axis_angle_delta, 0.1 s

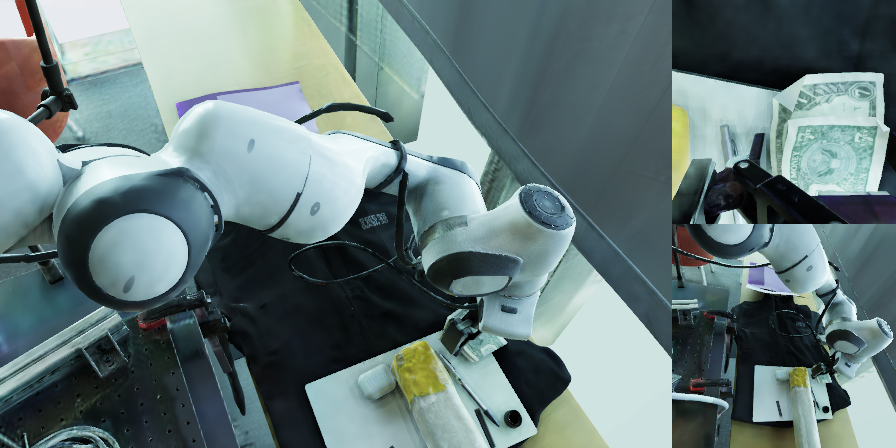R 740 -33 22, -6 0 -100, 98 20 -6, 88. Camera 388 -301 862, 22 55 -81, 93 -37 0

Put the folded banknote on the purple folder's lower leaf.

position: 0.0 0.0 0.0; rotation: 0.46 -0.61 -0.65 0.1; gripper: 8.8
